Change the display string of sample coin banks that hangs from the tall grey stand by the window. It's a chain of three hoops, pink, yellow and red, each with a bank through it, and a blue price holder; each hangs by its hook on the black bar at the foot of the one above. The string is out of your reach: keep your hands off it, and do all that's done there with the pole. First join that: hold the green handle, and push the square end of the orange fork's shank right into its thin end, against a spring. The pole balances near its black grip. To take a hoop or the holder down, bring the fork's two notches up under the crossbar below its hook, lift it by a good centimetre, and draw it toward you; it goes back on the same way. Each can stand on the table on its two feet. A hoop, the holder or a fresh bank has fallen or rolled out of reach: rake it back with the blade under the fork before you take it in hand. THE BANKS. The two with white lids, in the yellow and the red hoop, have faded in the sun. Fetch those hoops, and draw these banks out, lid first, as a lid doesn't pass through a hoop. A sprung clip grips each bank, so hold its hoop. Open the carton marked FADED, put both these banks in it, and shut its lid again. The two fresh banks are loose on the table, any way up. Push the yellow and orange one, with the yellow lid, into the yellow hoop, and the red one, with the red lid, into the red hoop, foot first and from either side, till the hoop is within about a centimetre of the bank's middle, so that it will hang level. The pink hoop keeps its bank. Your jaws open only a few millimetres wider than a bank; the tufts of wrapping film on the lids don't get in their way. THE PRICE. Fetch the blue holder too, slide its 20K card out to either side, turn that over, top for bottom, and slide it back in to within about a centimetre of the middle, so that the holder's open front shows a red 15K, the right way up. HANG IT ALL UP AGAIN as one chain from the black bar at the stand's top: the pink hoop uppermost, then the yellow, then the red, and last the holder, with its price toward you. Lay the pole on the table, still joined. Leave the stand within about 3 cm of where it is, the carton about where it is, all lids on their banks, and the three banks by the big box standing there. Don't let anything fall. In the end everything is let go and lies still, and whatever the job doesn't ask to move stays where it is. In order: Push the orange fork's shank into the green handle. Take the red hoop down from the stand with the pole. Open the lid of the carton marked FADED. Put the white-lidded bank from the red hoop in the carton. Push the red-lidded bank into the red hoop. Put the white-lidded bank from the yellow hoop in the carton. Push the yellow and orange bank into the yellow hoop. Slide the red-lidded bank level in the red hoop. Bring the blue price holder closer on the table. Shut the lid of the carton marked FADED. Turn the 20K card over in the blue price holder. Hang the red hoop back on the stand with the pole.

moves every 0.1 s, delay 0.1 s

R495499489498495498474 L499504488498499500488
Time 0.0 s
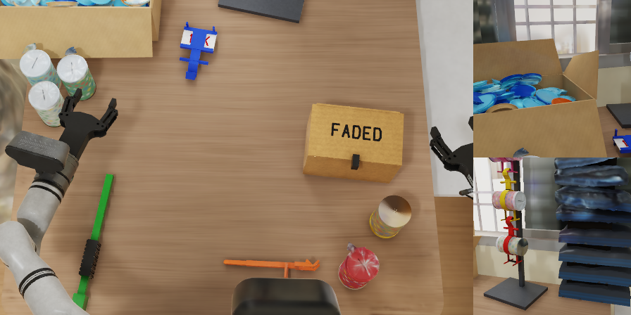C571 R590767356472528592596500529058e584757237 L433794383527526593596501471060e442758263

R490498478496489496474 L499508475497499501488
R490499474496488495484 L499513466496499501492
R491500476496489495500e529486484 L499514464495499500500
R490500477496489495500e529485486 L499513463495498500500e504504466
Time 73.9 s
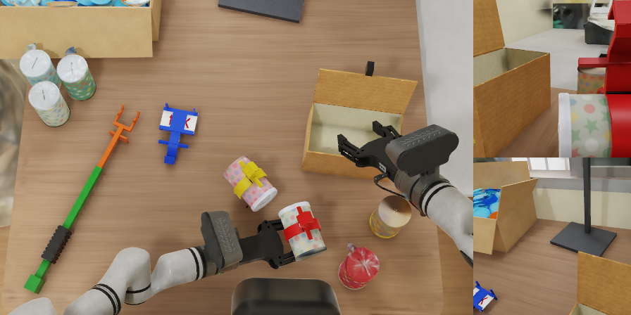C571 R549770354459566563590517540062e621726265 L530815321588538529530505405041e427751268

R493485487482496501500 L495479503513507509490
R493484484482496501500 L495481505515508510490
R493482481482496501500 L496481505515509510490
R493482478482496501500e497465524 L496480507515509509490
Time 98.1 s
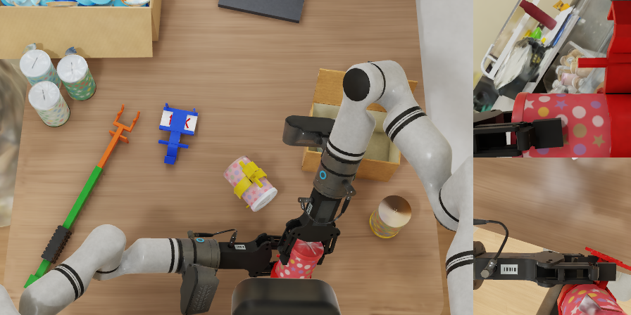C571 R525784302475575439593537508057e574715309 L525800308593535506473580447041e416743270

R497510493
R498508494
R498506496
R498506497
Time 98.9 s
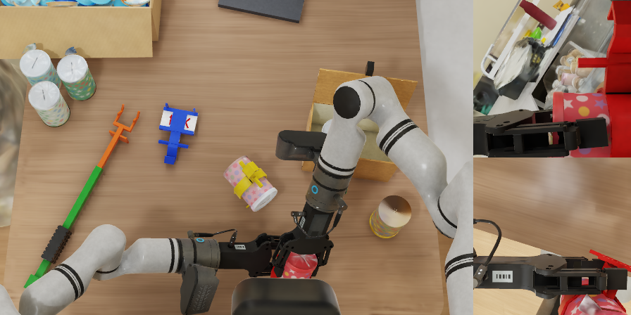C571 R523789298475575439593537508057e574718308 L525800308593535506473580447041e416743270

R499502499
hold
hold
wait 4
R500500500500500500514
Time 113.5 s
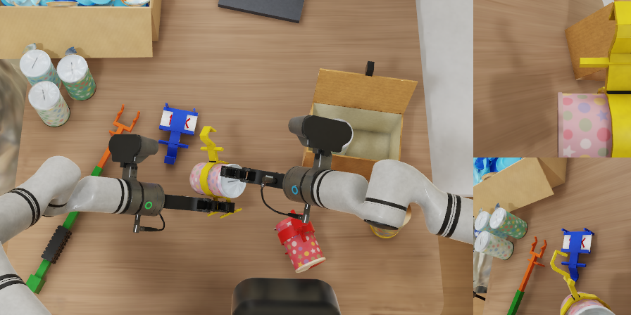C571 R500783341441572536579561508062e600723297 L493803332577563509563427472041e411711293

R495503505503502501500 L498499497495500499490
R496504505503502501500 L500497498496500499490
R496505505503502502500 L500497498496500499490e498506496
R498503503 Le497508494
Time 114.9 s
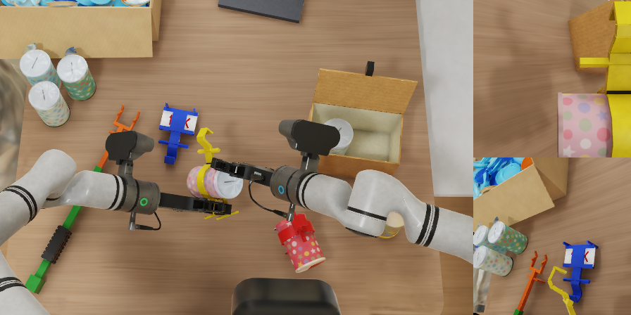C571 R494791348441569543578562506062e594732295 L492802330578563505562425477041e410713292

R492506498
R493507495
R495506495
R498503494
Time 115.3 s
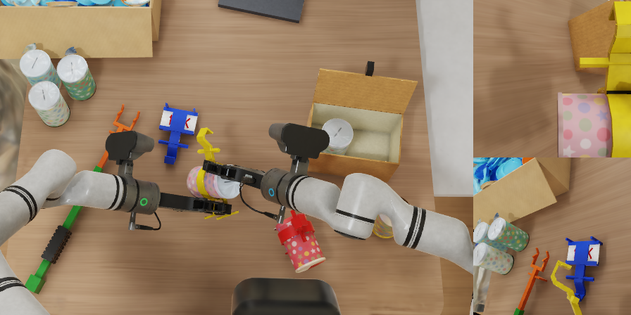C571 R491793346441569543578562507062e591734295 L492802330578563505562425477041e410713292

R500502493
R499503491
R500502493
R500502493
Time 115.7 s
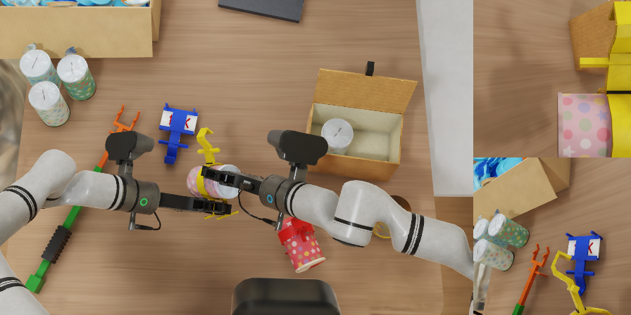C571 R491794344441568543578563507062e591736293 L492802330578563505562425478041e410713292

R500502493
R499503492
R499502495
R500501498500500500478
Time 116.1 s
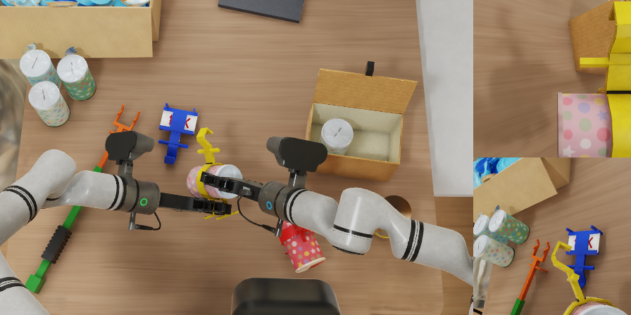C571 R491794342441568543578562508062e591737292 L492802330578563505562425478041e410713292

R500501498500500500478
R500500498500500500484
R500500498500500500484
R499500498500499500484
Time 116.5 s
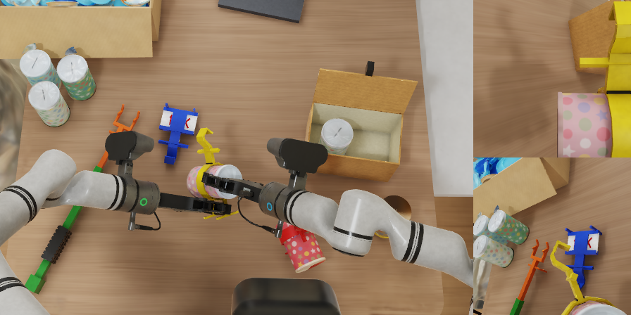C571 R491794342441568543578562507057e591737292 L492802330578563505562425477041e410713292

hold
hold
hold
hold
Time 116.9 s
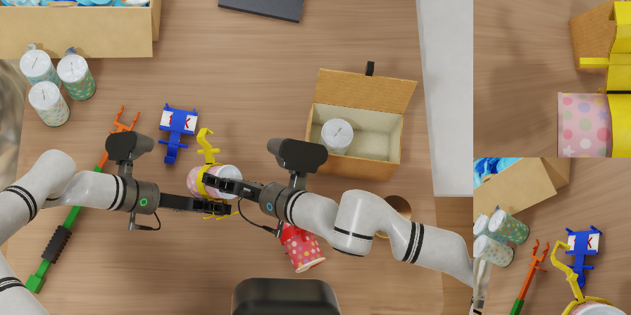C571 R491794342441568543578562508057e592737292 L492802330578563505562425478041e410713292

R504495498
R508490496
R512485496 L499500502
R514482496 L498501503
R515481496 L498501503
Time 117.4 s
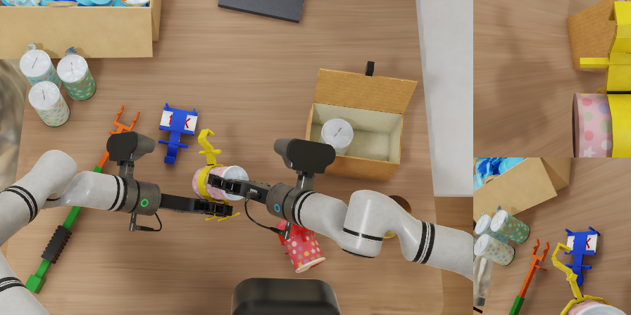C571 R495789340441569543578562509057e596734292 L493802329578562504561424477041e410713292

R515481495 L498501502
R515482495
R515482495
R514484496
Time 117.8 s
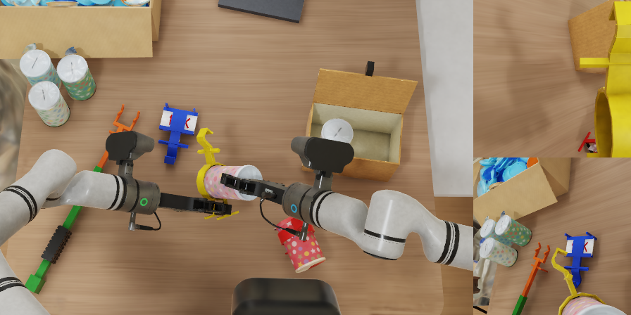C571 R500781337440568542577563509057e602730291 L492802330578563505562425477041e410713292

R516488499
R510493503 L501499497
R505497504 L501499497
R503499504 L501500498
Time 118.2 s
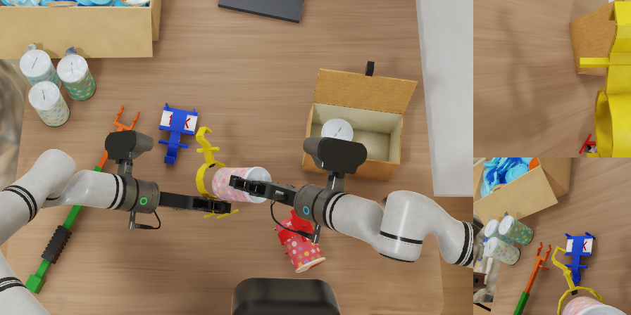C571 R503779335440568542578562509057e605727291 L492802331578563505562425477041e410713292

R502499504
R502499504
R502498504
R502499503
R501499502
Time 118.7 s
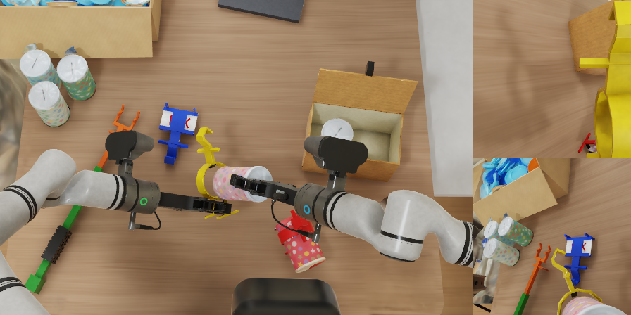C571 R504778336441568542578562508057e605727291 L492802330578563505562425477041e410713292

hold
hold
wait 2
R508500505500498497490
R516500509500496494490
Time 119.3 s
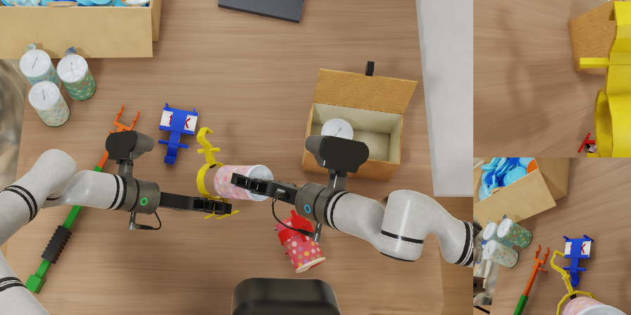C571 R506779337442570541579560509057e607722292 L492802330578563505562425477041e410713292

R526498515500493491490
R530497517499491489490
R528497517499494491490
R527497515499493491490
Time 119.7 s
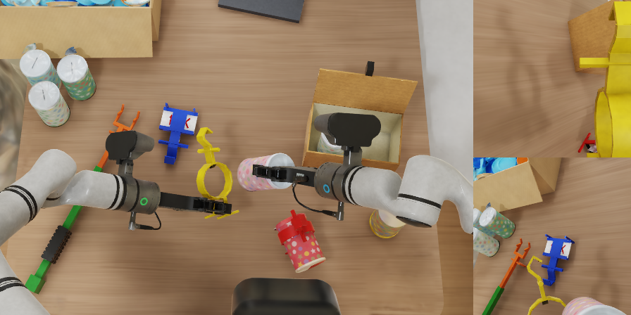C571 R516778343447577536585550517057e609711295 L492802330578563505562425477041e410713292

R530499515499492489490
R528497516499494490490
R527499514498493490490
R530499515498492489490
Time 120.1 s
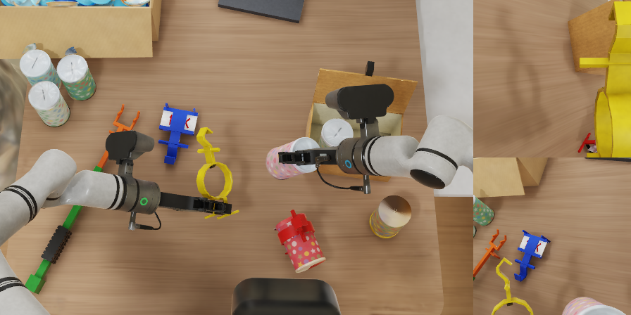C571 R528778349456585528589537527057e609702297 L492802330578563505562425477041e410713292

R527498514499493491490
R526497514499493491490
R529498515499492489490
R525498514499493491490
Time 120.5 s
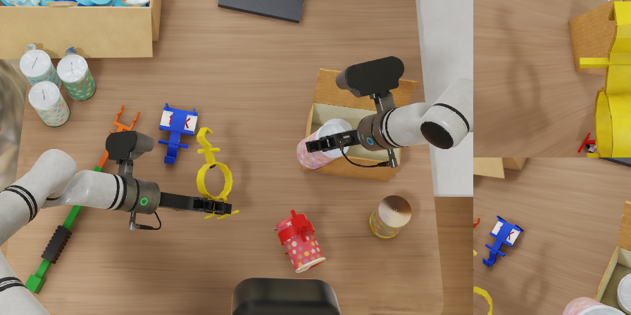C571 R541778355467591523590524537057e606698300 L492802330578563505562425477041e410713292

R525499513498492491490
R528500514498491489490
R524498513499493490490
R523500512499492491490
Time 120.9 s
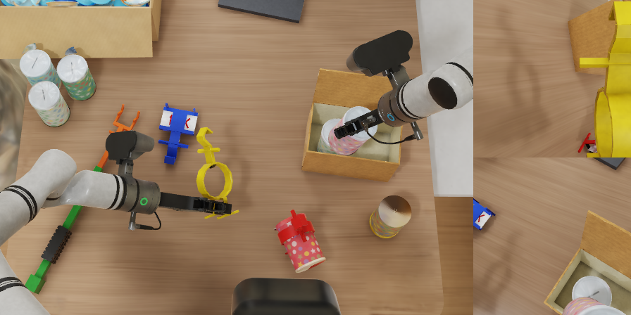C571 R552777362478596519588511546057e601695303 L492802330578563505562425477040e410713292

R528501514499491490490
R525502513498493490490
R514515508499495494490e486512507
R506530504499497497490e491521504
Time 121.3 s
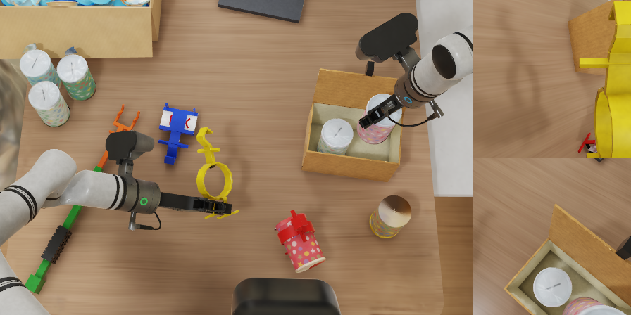C571 R562778367488598516583501555057e596696306 L492802330578563505562425477040e410713292

R506532499499498498490
R503532499
R500535499
R500529497
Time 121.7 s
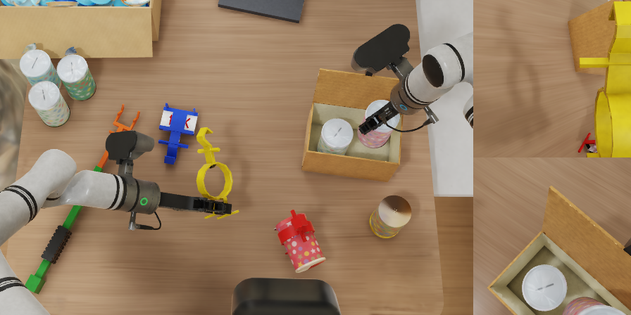C571 R564793367489598515583500556057e593703307 L492802330578563505562425477040e410713292

R500527498
R499528500
R501528497
R499523498
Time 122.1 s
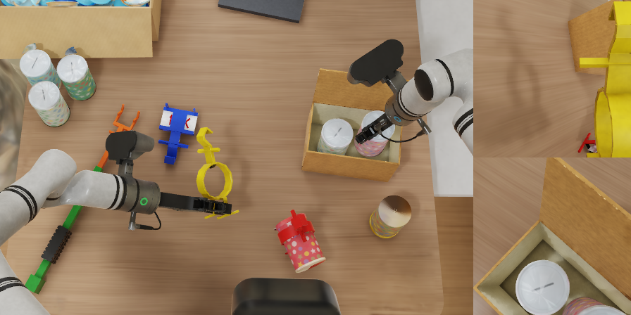C571 R563802367489598515583500556057e592708307 L492802330578563505562425477041e410713292

R500519499
R500517498
R500514498
R500511498
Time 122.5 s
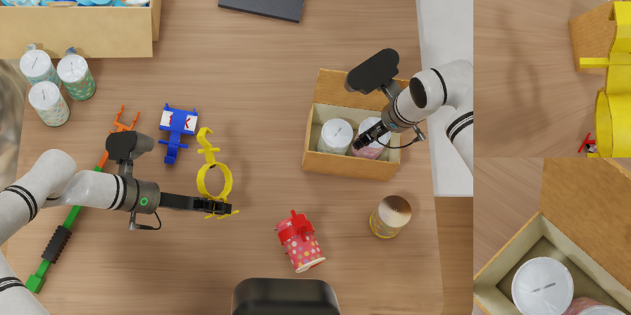C571 R563808367489598515583500556057e590712306 L492802330578563505562425477041e410713292

R500509499
R501508499e494509499
R500508499
R500510497
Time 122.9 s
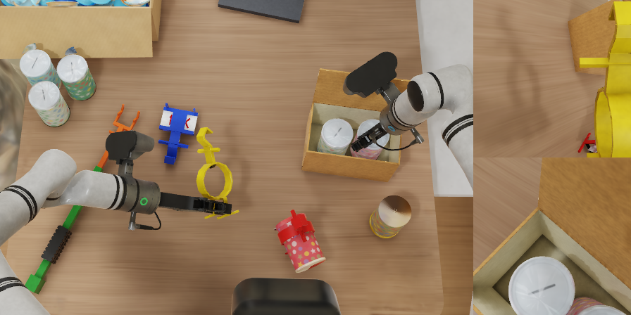C571 R563811368489598516583500556057e588715306 L492802330578563505562425477041e410713292

R500508498
R500504499
hold
hold
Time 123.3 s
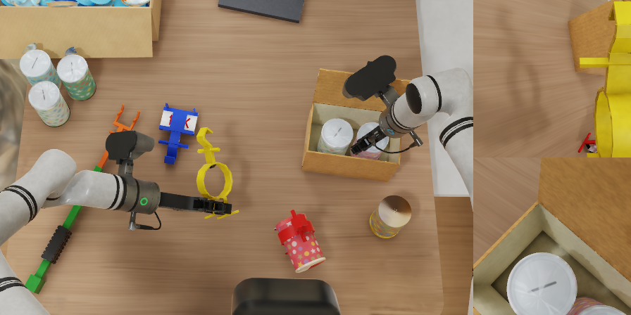C571 R563813367489598515582500557057e588716306 L492802330578563505562425477041e410713292

hold
hold
R500501500500500500514 L501497500505501500490
R500501500500500500506 L503495500510503499490
R500492499499500500505 L503492500515504499490
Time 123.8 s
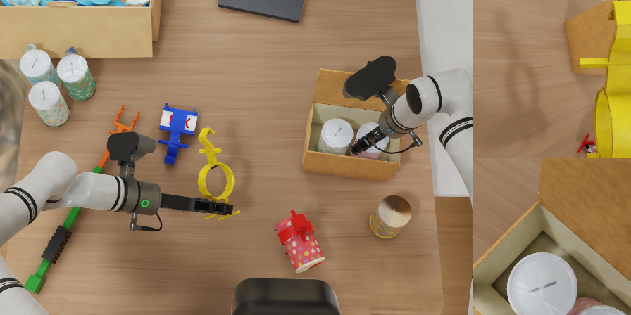C571 R564813367489598515582500557061e588715306 L494801330579561508560427468041e408714289

R500482499 L503492501517504499490
R499469501 L503492500516504498490
R500463502 L502493500516503499490
R501474503 L502496499510502499490
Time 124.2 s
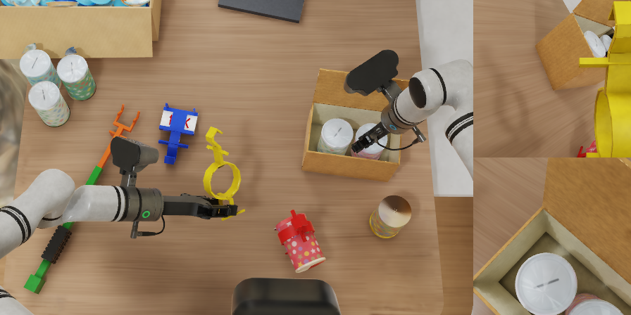C571 R564802367489598514582501557062e592710306 L496797330581556517556435448041e404717283

R500474501502500500500 L502495499510502499490e495511484
R498468497502500501500 L503493501515504499490
R502476499 L504496497510503499490
R500491492506502503500 L503496498509502498490
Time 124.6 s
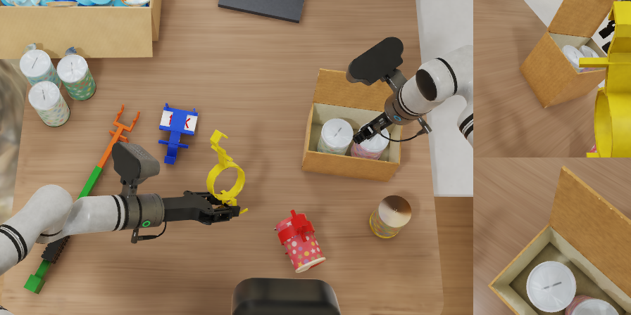C571 R562792366487598518582500557062e600707302 L496795330583552522552444436041e402721276

R492498483510502507500 L505492500515504498490
R494502476513503509500e548517462 L506492497516505498490
R496504475515504509500e545522456 L507491497516505498490
R494509469514503509500 L507491498516504498490
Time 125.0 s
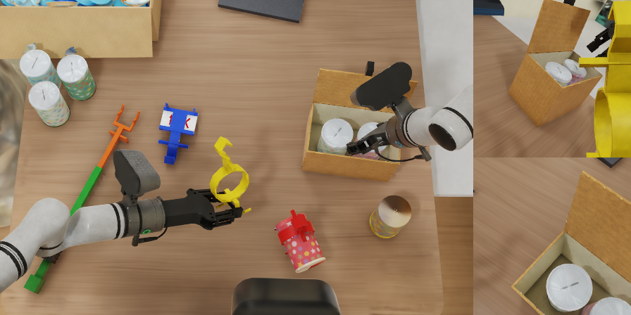C571 R556793356476590537584500554062e613712290 L499791330586544528546461420041e402726270

R495509468513503509500 L507492498515504498490
R497508476509502506500 L505495498510503498490
R498509476508503505500 L504496499508502498490
R494508472510503507500 L504494499510503498490
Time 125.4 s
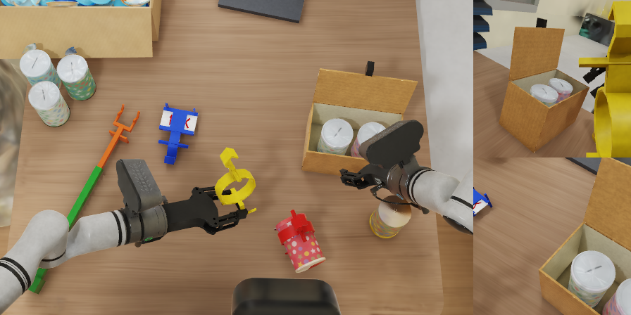C571 R554795348470581550586500551062e621720273 L500789330588538530542472413041e403731265

R494512466509503507500 L504494499511503498490
R497513466508504506500 L504495499511503499490
R496512465509504506500 L504494499511503499490
R498513464509505507500 L504493499511503498490
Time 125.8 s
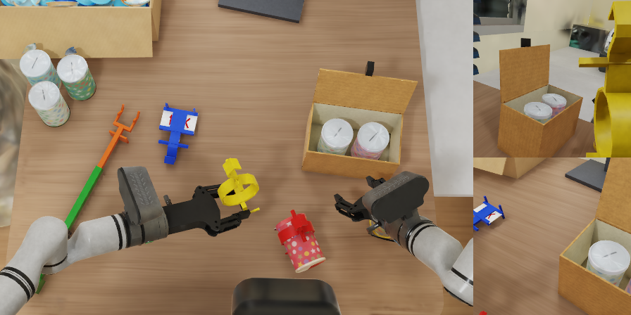C571 R551799334465571562588500548062e620731250 L502787329590531531536487408041e405735262

R499508477505504505500 L503497500506501498490
R503509477506504504500 L503497499506501499490
R505510474510504504500 L503494500510503499490
R507517465508506505500 L504493499511503498490
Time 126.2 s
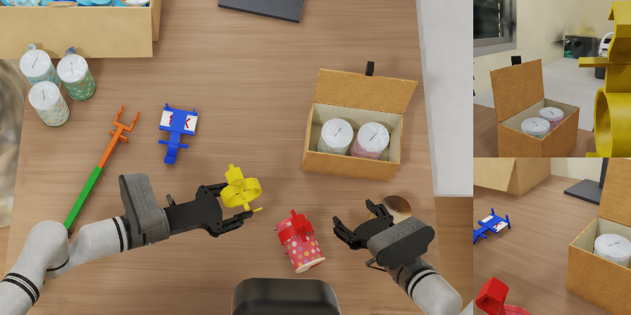C571 R552803324465560571590501544062e611735225 L503785329591526531533498406041e408739260

R513515471510507506500 L505493499511503498490
R519517475511507506500 L505494499511503499490
R519516480509506504500 L503495500509502499490
R520512489509506504500 L502497500504501499490
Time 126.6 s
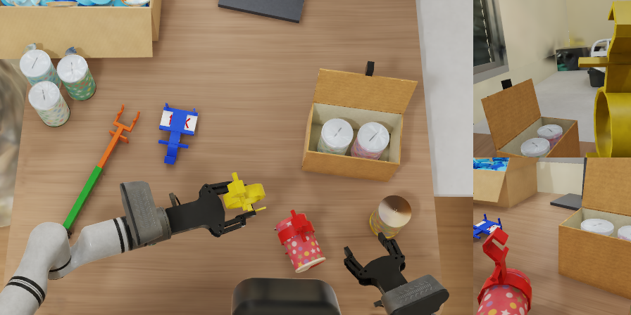C571 R559810313467547582593501537062e597736207 L505783329593519531529512405041e410741259

R525513496510506504500
R527515497509506503500
R515507501507503503500e483515507
R511504504506502502500e488514509
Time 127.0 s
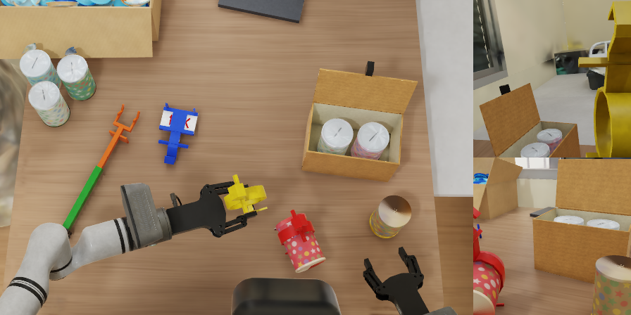C571 R569815311472536589596501530062e589740207 L505783329593519531529512405041e411742258

R510506504505502501500
R512506504504503502500
R510503505504502501500
R508503503503501501500
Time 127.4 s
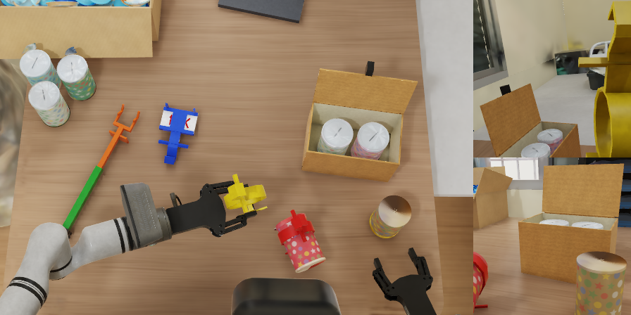C571 R574818311475531592596500527062e587745211 L505783329593519531529512405041e411742258

R506502503503501501500
R504501503
R503501503502501500500
R506502503
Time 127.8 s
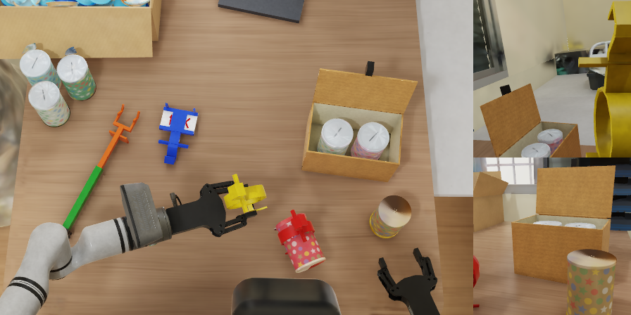C571 R575819312475528593597500526062e587747214 L505782329593519531529512405041e411742258

R506503503502501501500
R505501503
R501500503
R500499502
